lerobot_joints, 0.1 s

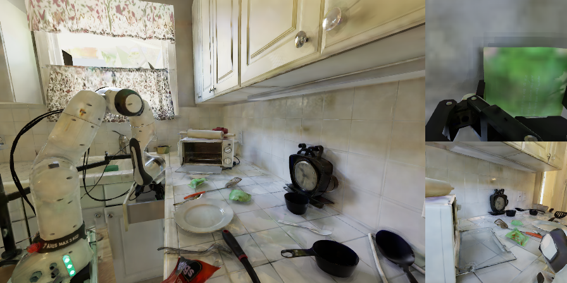R joints 12 28 16 -133 -94 165 139, 436 288 -164, 35 3 -93, 35 92 16, 81. Camera 130 -728 368, 55 82 -15, 83 -56 -2
{"j1.pos": 12.3, "j2.pos": 28.1, "j3.pos": 15.7, "j4.pos": -133.4, "j5.pos": -94.0, "j6.pos": 164.8, "j7.pos": 139.2, "grip.pos": 93}

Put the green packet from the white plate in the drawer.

{"j1.pos": 13.0, "j2.pos": 28.0, "j3.pos": 16.0, "j4.pos": -132.6, "j5.pos": -98.5, "j6.pos": 165.1, "j7.pos": 143.7, "grip.pos": 80}
